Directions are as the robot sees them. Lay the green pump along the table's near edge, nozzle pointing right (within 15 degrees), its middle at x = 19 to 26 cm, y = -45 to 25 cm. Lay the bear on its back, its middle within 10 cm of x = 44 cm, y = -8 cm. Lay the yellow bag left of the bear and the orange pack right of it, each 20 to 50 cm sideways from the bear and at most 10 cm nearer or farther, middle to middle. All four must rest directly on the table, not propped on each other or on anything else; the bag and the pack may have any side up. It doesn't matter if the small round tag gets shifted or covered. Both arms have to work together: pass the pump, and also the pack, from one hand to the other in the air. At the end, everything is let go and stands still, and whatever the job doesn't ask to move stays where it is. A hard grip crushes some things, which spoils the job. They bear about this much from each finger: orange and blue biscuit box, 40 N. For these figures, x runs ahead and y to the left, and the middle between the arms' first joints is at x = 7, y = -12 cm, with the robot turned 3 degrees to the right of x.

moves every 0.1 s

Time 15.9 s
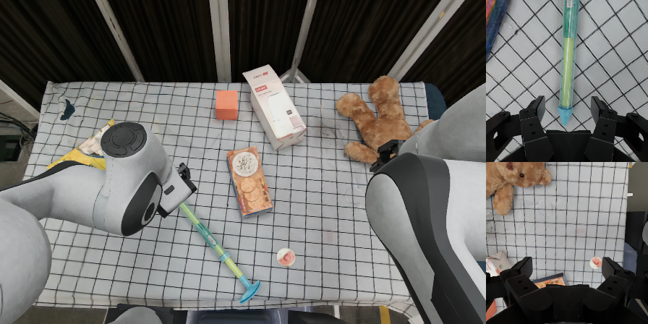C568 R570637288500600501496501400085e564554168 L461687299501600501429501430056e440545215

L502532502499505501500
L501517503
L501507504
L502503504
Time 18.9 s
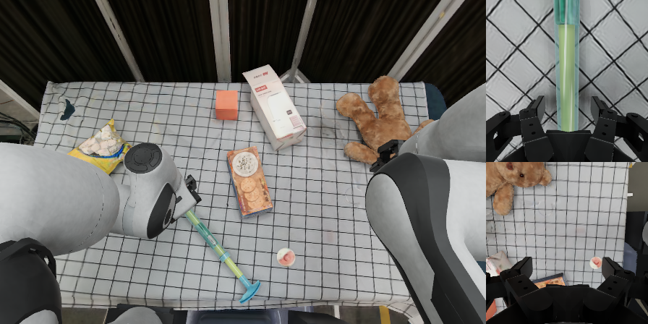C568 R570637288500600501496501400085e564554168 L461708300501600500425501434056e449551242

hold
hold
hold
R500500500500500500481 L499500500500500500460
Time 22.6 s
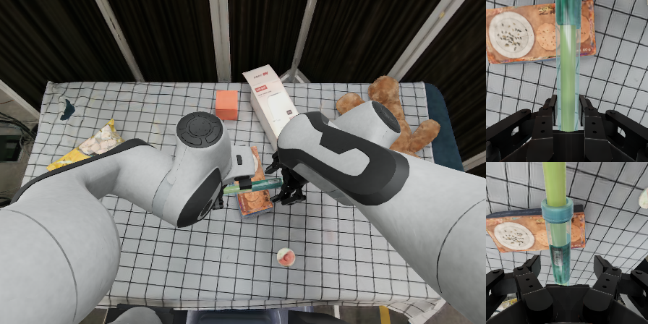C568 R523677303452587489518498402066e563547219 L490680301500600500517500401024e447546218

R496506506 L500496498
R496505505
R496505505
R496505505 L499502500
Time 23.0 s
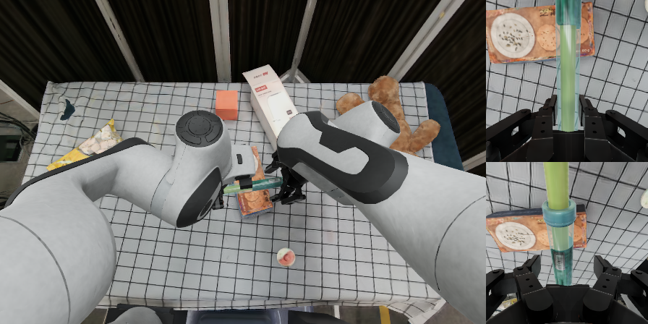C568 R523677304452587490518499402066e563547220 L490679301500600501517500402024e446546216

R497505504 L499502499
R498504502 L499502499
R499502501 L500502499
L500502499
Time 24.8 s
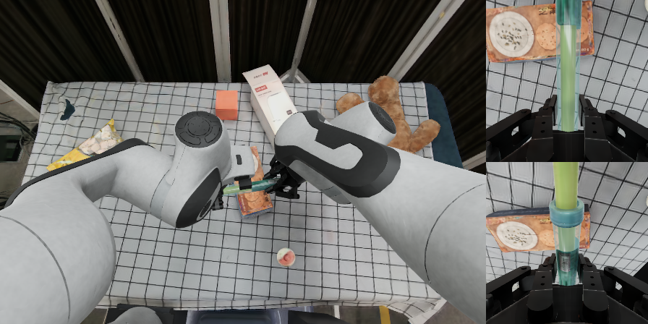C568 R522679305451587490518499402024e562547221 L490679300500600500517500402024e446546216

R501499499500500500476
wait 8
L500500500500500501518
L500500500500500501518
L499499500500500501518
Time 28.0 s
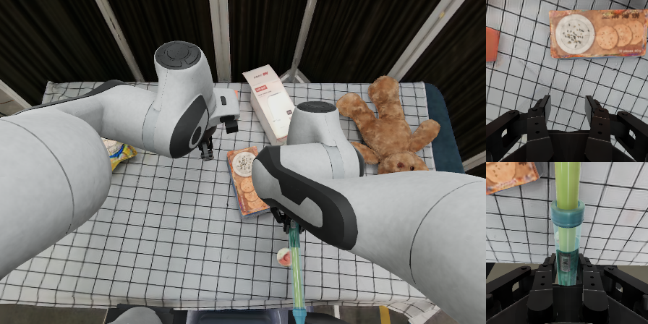C568 R539683276505587451600500509024e561547221 L484672328502600500523500403042e448548231

R511511473499459500490 L523511497500497503500
R511510473500459500490 L522511497500497503500
R511510474501459501490 L522511498500497503500
R510510474502459501490 L522512498500497503500
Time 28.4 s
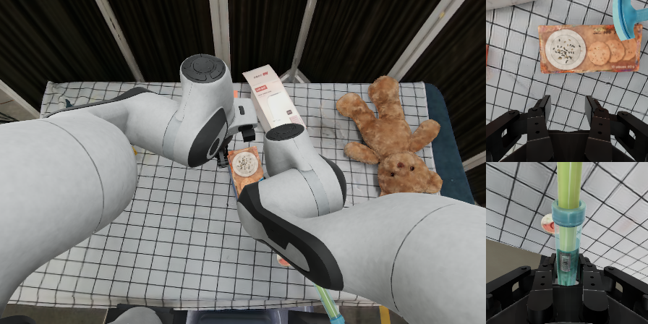C568 R542686268524586455588500548024e560547218 L493676325502600500523500403042e450549234

R511510472502458501490 L522512499501497502500
R512512470502458501490 L521513499501497502500
R510512471502458501490 L520514498501497502500
R509512473502459501490 L518515497500497503500
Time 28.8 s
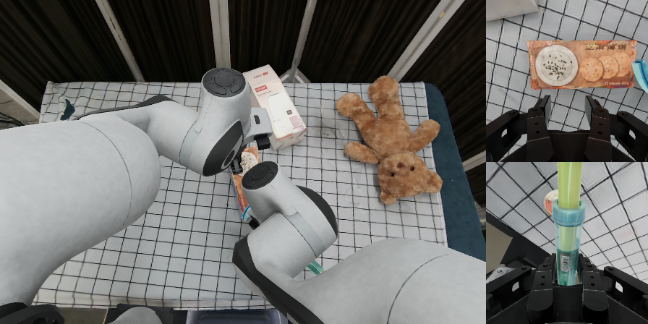C568 R546689259541586469560501580024e561546211 L501681322502600500523500403042e453550237

R508511473502459502490 L517515497500498503500
R508513474502459502490 L516516497500498503500
R507513474502458502490 L514516498501497502500
R506522477502463502490 L512517498501497502500
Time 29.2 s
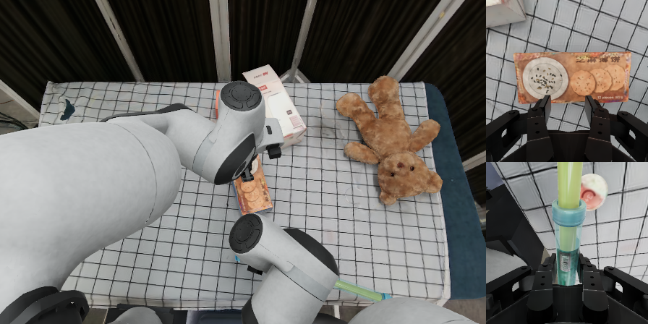C568 R549693251550586488523501597024e563545204 L507686319502600500523500403042e456552240

R503530482500469500490 L511517497501497502500
R500525489500480501490e520502542 L505511499501497502500
R499518492501490503490e536505552 L501506502501497502500
R498522496501496503490e524505557 L501506502501498503500
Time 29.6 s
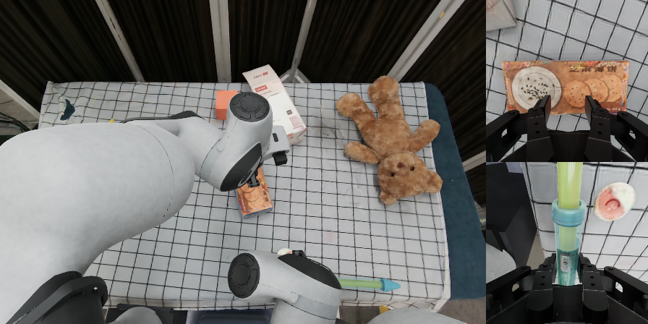C568 R550698248551586499500501600024e567545207 L510690317502600500523499403042e458553243

R498529496501498503490e496505553 L503508500501498503500
R499530496e480505545 L504508499501498502500
R501530497e464505537 L504508499501497502500
R503523500502501498490 L500505502501497502500
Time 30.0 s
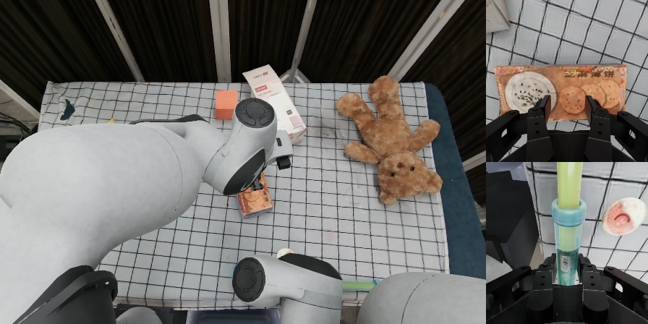C568 R549704246548588498499503600024e569546216 L513693316502600500523500403042e459554244

R504515504503501497490 L497502504501497502500
R503509507504501498490 L496499505501498502500
R501506509504501499490 L495498505501498502500
R500504509504501499490 L495498505501498502500
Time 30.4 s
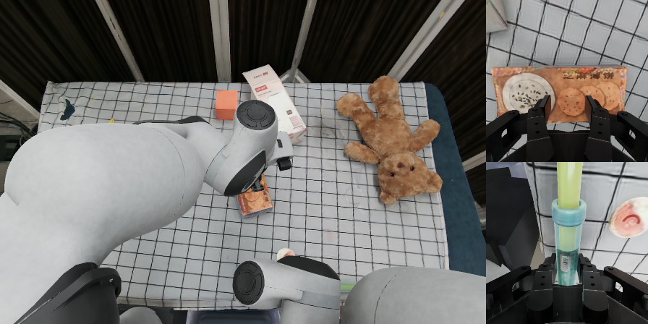C568 R550706245549587499499502600024e564547219 L513694315502600500523500403042e459554245

R499503508503501499490 L495498505501498502500
R499503508 L496498505501498502500
R499502507 L496498505
R500502506 L497498504
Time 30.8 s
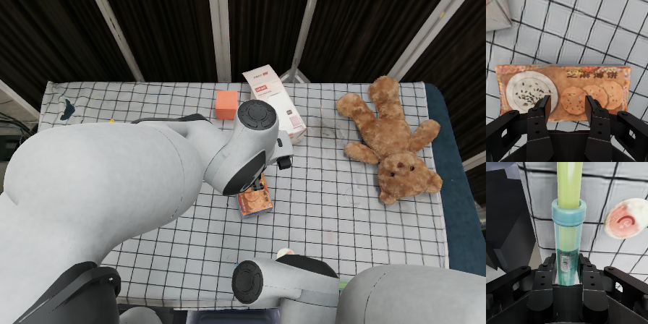C568 R550707247549587500499500600024e562547219 L512693317500600501524501403042e459554245

R500501503 L498498502
hold
hold
L499500498
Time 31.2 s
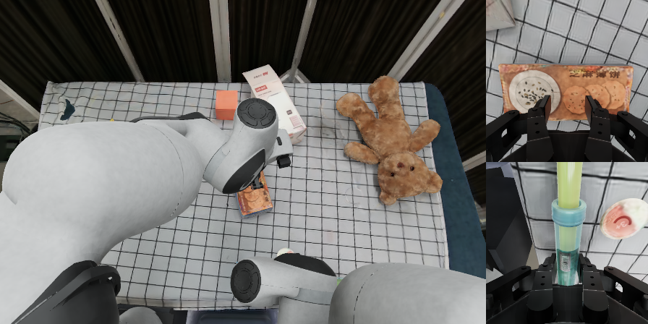C568 R550707247550587501499499600024e560547219 L512693317500600501525501403042e459554245

hold
hold
hold
hold
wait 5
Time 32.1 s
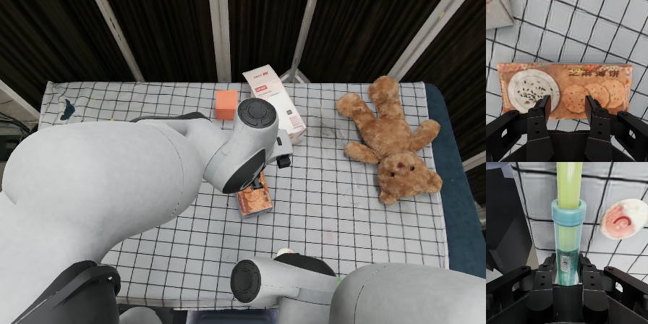C568 R550707247550587501499499600024e560547219 L512693317500600501525501403042e459554245

hold
hold
R502500498
R502500498
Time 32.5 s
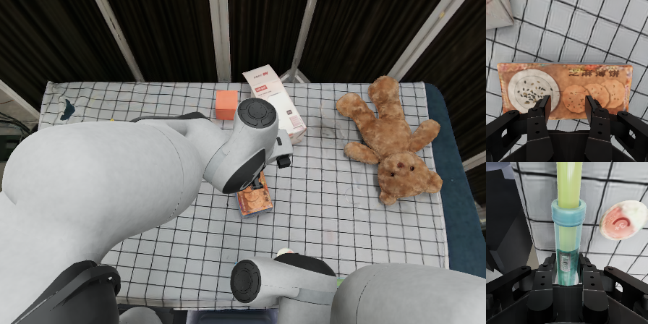C568 R549707247549587501499499600024e560547219 L512693317500600501525501403042e459554245

R502500498
hold
hold
hold
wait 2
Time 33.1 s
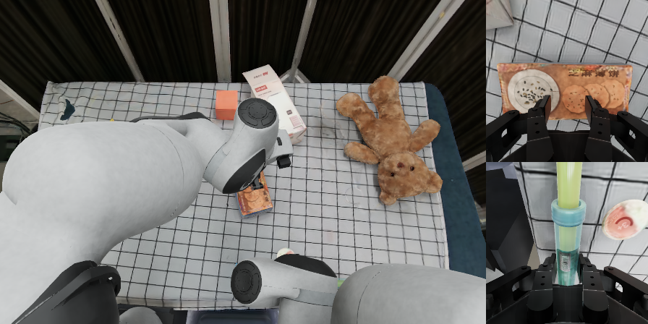C568 R550707247549587501499500600024e560547219 L512693317500600501525501403042e459554245

R501499501500501500540 L501506500
R501499501500501500540 L501513501
R500498501500501500540 L502522501
R500498501500500500540 L503530502
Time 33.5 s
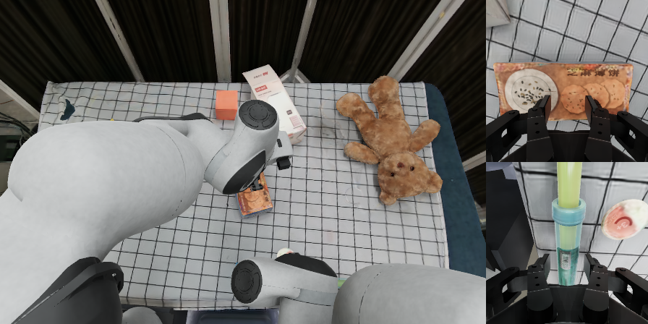C568 R550707247549587501500500600047e562547219 L512695316499600500524501403042e460555246

R496485502500500500539 L504529504
R491471503500500499530 L504526505
R493452516501503502521 L504519506
R494438528502506505512 L503513507
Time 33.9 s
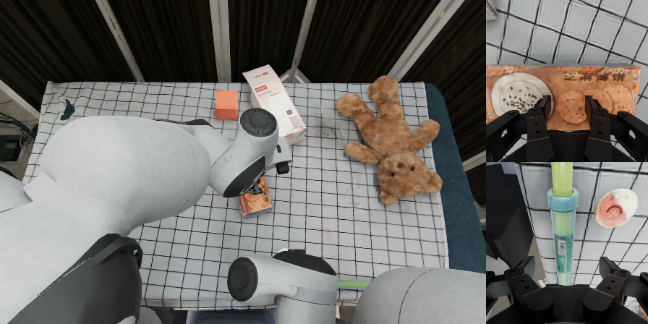C568 R550700249552585501501498600080e573547216 L512701315499600499524500403042e462557250

R510443545503512510500 L498508501
R526452557504516513500 L494507495
R542463565505518514500 L485507484
R550471568505519513500 L477507473
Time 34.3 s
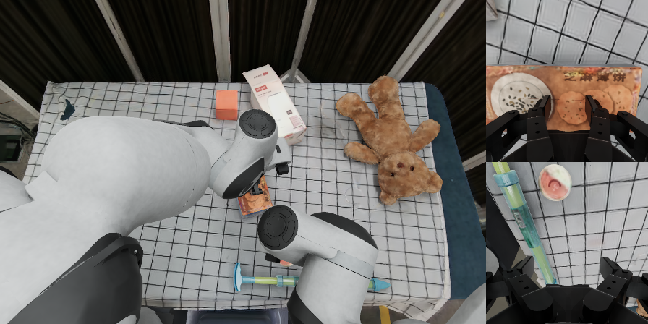C568 R557686266541591496520495598082e597552206 L512701315499600500524500403042e461557249

R552475570505519511500 L470506464
R551477572505518510500 L464506457
R548480577506517509500 L467506461
R545483581506516508500 L471507467
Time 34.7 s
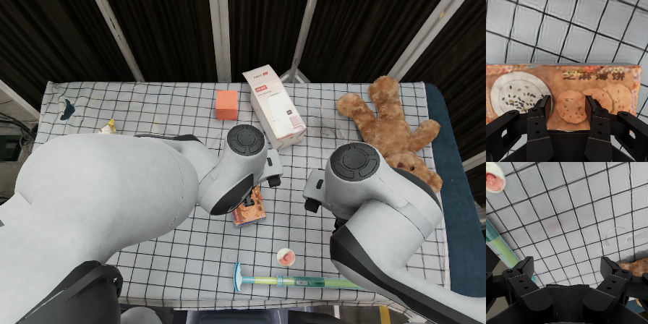C568 R573679286527596494541494591082e603555202 L506701307499600501524502403042e459554245

R542488584505516507500 L478507476
R540490588505516506500 L483507484
R536494590504514504500 L486492491
R526494572504509499500 L488492493
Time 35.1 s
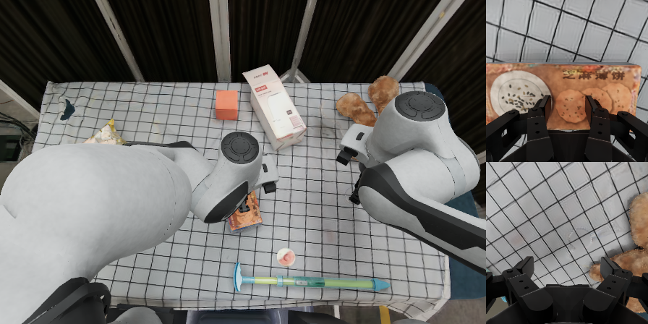C568 R584678307511599493558499581082e600553213 L504701304499600501524502403042e458553242

R522492565504507496500e444488552 L489478497498499499500
R518490556504505495500 L490479497
R521492567505507498500 L489474513487500496500
R524492580506509501500 L488473527476500493500
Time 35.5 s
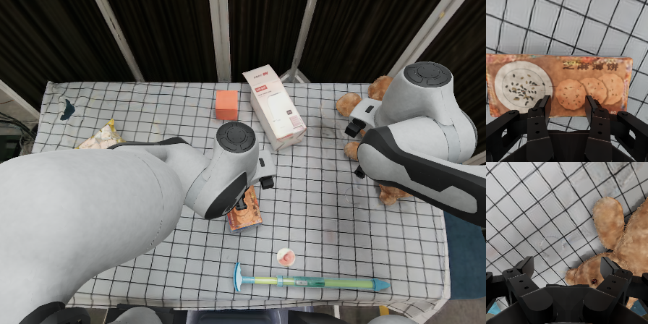C568 R591678323512599495564496576082e594554226 L501695304499600494526494404042e456551240

R525494591506512504500 L488478541466501490500
R524499595505513506500 L490485552462501487500
R522506597503514508500e554564561 L494496557459501486500
R521509598503514509500e547572564 L497507558458501486500
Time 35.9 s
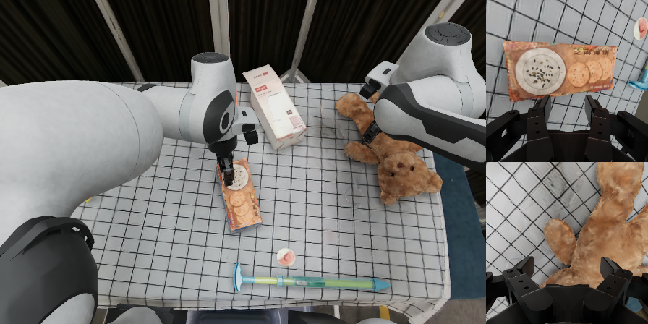C568 R599677347508600499574495568082e603565240 L495686315507590458524458413042e453557252

R519516595503513509500 L501522557461501487500
R519521592503511508500 L504532557465501487500
R514521572502508505500 L507537545476501489500
R509518555501505502500 L509536535486500491500
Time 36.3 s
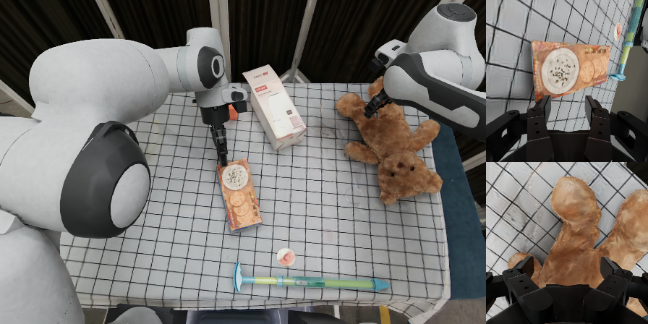C568 R606685368500600500580500560082e611583255 L492692327513572432520431431042e453576276

R503508536 L510525522493500493500
R500497524 L510510514497500494500
R499489517 L508500509499500495500
R500485513 L507496507500500495500
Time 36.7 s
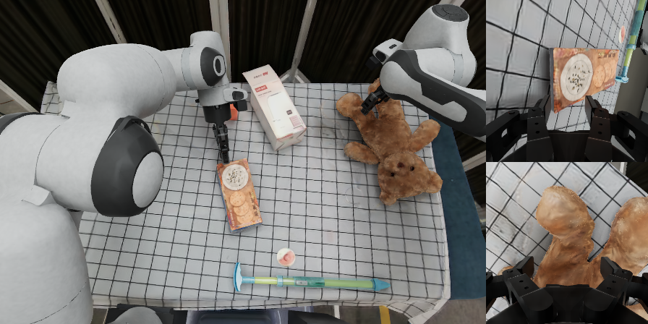C568 R606689373498600500581502559082e612590260 L493697331514569429519428433042e454585282

R500485511 L506497505500500495500
R498487509 L505500503500500495500
R498492505 L504501502499500496500
R499496501 L502502501
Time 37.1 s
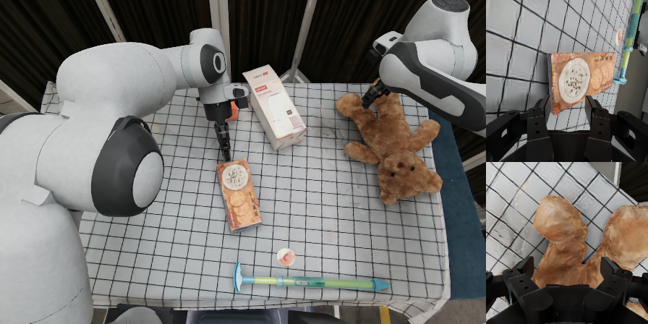C568 R606686376500600501581499559082e610590261 L494696331516569429517427433042e454585282

R500499498 L500503501
R501500497 L499503501
R501500497 L499501501
R501500497
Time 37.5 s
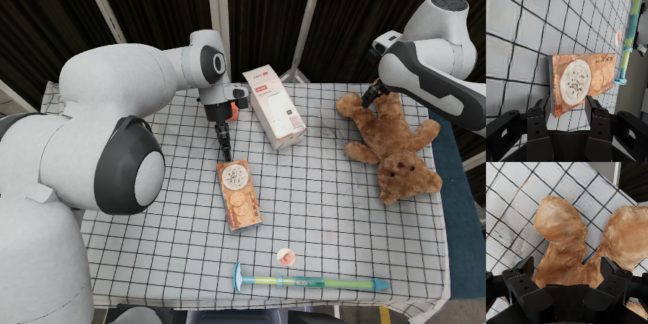C568 R606686376500600501581499558082e610590261 L495697331517568429516427434042e454586282

R501500497 L499499501
R501500497
R501500497
R500500497
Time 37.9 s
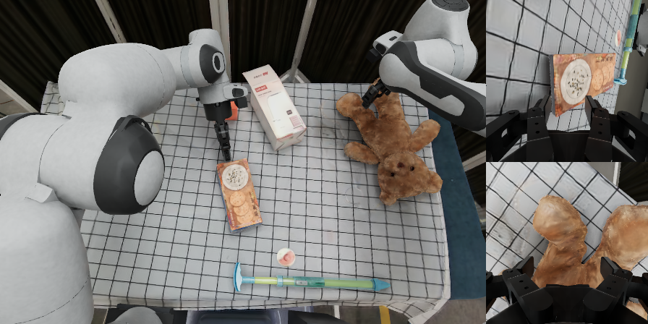C568 R606686376500600501581499558082e610590261 L494696332517568429516427434042e453586282

R500500497
R499500498
hold
hold
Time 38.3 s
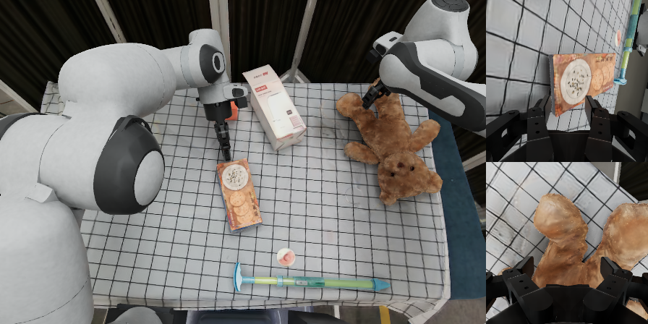C568 R606686376501600500581499558082e610589261 L494696332517568429516427434042e453586282

hold
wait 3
R499504502 L508501500
R498507503 L516503501
R497516504 L517514498
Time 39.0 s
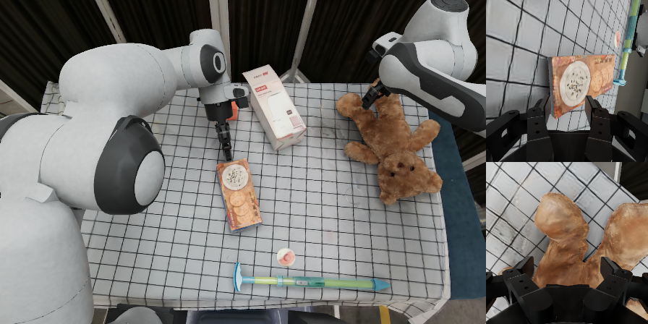C568 R606686375501600500581499559082e610589261 L496697332517568428515426434042e454587283

R496523506 L516525496
R497533507 L513527492
R496540509 L510525489
R496544509 L508518487
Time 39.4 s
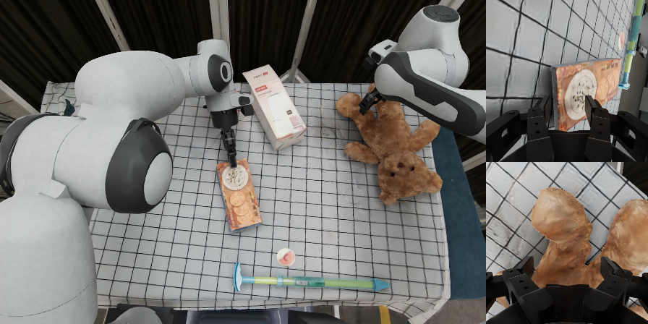C568 R606693374501600500581499559082e611592262 L499703329516567427515425435042e456589284

R496545509 L507512485503499502500
R496543510 L506508486503499502500
R497541510 L505505487503499501500
R497532511e504527510 L504502490503499501500
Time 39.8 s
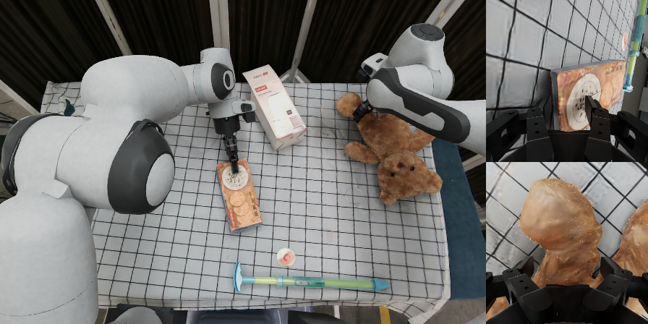C568 R605704374501600499581499559082e612596264 L500706326516566427515425435042e456589284

R500500500500500500500 L500500500500500500500
R500500500
R500496501
hold
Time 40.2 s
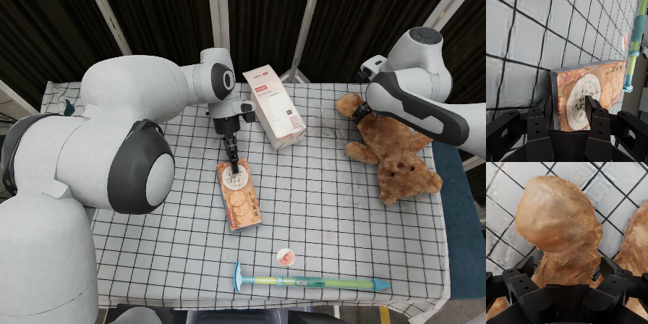C568 R606705374501600500581499559082e613598264 L500706326516566427515425435042e456589284

R498501499
R497501499e497499502
R497501499e496499502
R498500500
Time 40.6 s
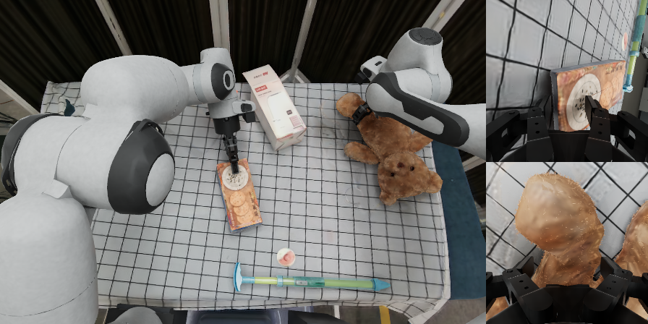C568 R606705373501600500581499559082e613598264 L500706326516566427515425435042e456589284

hold
hold
hold
hold
hold
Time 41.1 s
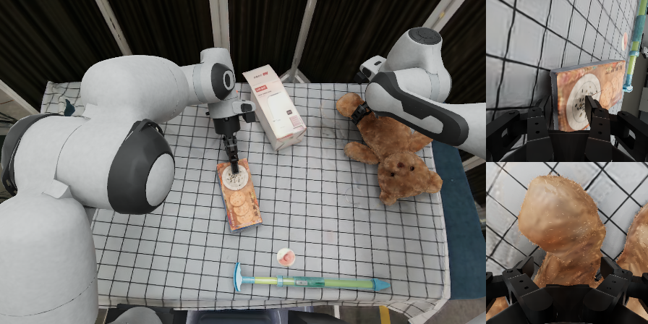C568 R605705373501600500581500558082e612597264 L500706326516566427515425435042e456589284

hold
hold
hold
hold
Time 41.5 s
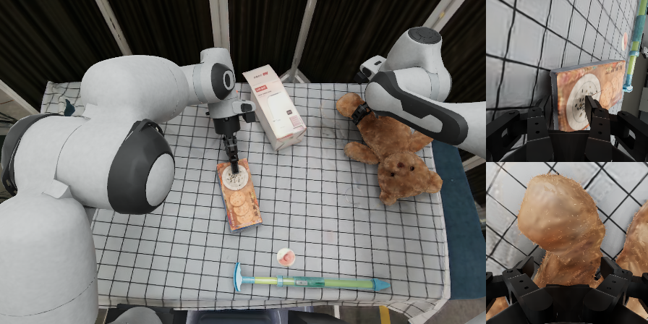C568 R605705373501600499581499558082e612597264 L500706326516566427515425435042e456589284

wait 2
R499504503 L500499500501500501500
R499506505 L501497500503499501500
R498511508 L501497498503499501500
R497514511 L502497496503499501500
R497515511 L502498494503499501500
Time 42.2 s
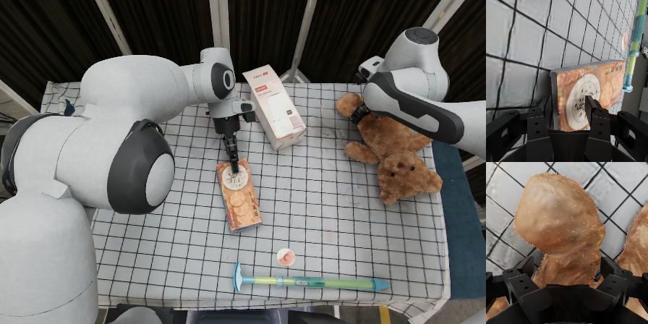C568 R605706374503600499581499559082e611597265 L500706326516567427515425435042e456589284

R496515511 L502498491503499501500
R497513509502500503500 L502499491503499501500
R499510508502500503500 L503499491503499501500
R500508507 L503499492503499501500
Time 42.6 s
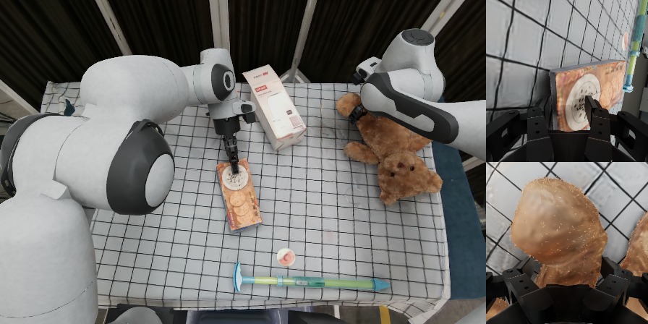C568 R605708375502600499581499559082e610599266 L500706326516567427515426435042e456589283

R500507506 L503500493
R499506506 L502500493
R499507505 L502500493
R498506504 L502500493
